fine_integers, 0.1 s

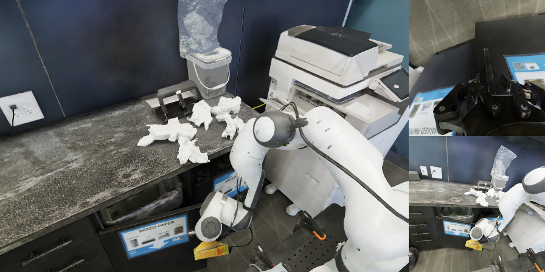R 496 174 -319, 44 -17 -88, 36 93 0, 50. Camera -33 499 737, 66 -42 -62, -53 -85 1
49588,17383,-31858,4797,26152,-1209,5003

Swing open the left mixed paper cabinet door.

48349,17600,-30611,4786,26148,-1201,5037
